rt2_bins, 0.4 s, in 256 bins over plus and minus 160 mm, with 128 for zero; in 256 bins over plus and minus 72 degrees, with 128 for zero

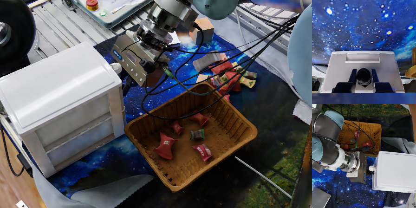R 596 119 76, 6 60 -80, -100 10 0, 25. Camera 123 411 724, 46 -40 -79, -65 -76 1

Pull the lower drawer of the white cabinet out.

0 126 107 128 128 128 128 216
